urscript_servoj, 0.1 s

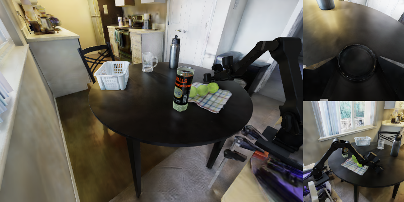R joints -33 133 77 21 -8 -5, 500 -301 15, 76 -33 -56, -41 -91 -1, 86. Camera 66 591 410, 66 -51 -56, -61 -79 0
servoj([-0.5843, 2.3176, 1.3439, 0.3721, -0.1416, -0.0803])
rq_move(0)

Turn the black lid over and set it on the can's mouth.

servoj([-0.5798, 2.3449, 1.3923, 0.3519, -0.1374, -0.0771])
rq_move(16)
